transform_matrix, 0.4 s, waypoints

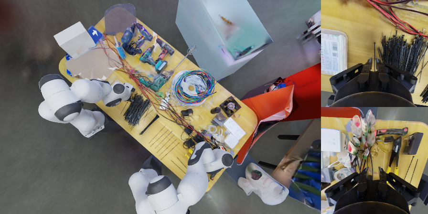R 461 -476 112, 0 0 -100, -99 -15 0, 32. L 297 253 30, -1 0 -100, 29 -96 0, 13. Camera 294 -117 1406, 11 10 -99, 72 -69 1
right matrix: 0.148 -0.989 0.003 0.461 -0.989 -0.148 0.003 -0.476 -0.002 -0.004 -1.000 0.112; gripper: 0.032
left matrix: 0.955 0.295 -0.009 0.297 0.295 -0.955 -0.001 0.253 -0.009 -0.001 -1.000 0.030; gripper: 0.013

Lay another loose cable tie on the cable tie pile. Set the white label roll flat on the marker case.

right matrix: 0.231 -0.973 -0.008 0.564 -0.973 -0.231 0.004 -0.410 -0.006 0.007 -1.000 0.100
left matrix: 0.955 0.296 -0.007 0.297 0.296 -0.955 0.000 0.255 -0.007 -0.003 -1.000 0.020
